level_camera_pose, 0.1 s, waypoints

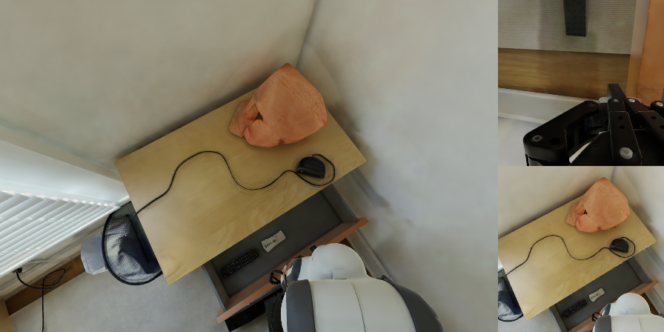R 318 1029 -150, 22 96 -16, -48 25 84, 0. Camera 750, 0 96 27, 100 0 0
R579757213522596484452525584000

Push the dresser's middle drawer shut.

R576759222519598494451514586000
